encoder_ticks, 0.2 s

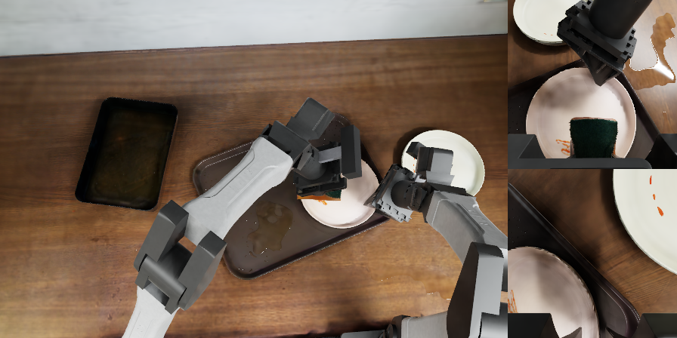R joints -14 93 43 -18 -14 22, 292 -262 22, 41 15 -90, -47 -81 -35, 26. L joints -42 128 106 -44 31 48, 331 -133 92, -9 -62 -78, -99 12 2, 36. Camera 50 33 926, 36 -4 -93, -7 -100 1
1890,3109,2538,1842,1888,2293,26,1569,3503,3258,1542,2406,2590,36

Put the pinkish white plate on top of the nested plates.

1899,3135,2535,1873,1905,2310,28,1569,3503,3258,1542,2406,2590,0
